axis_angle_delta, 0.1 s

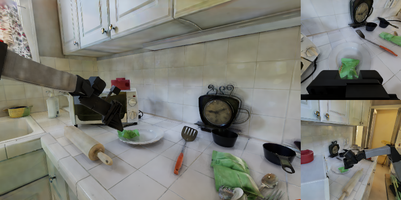R 519 -116 60, 49 -65 -58, -80 -60 0, 16. Camera 7 -393 280, 95 26 -17, 27 -96 -1

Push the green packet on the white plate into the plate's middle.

position: 0.3 0.2 -1.1; rotation: 0.18 0.75 0.64 1.3; gripper: 1.6
